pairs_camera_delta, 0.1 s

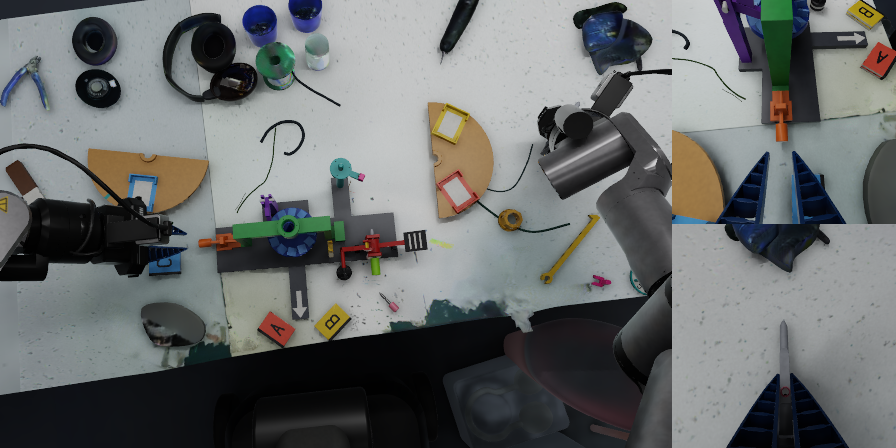R 423 -175 866, 30 -33 90, 85 52 -9, 9. L -271 30 805, 63 8 78, 8 98 -17, 22. Camera 859, 0 -17 -99

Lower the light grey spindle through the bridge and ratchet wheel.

R: position x=+3 y=+1 z=-8 rotation rx=-0.1 ry=+0.3 rz=-0.1 grip=-9 | L: position x=+0 y=+0 z=+0 rotation rx=+0.0 ry=-0.1 rz=+0.0 grip=-1
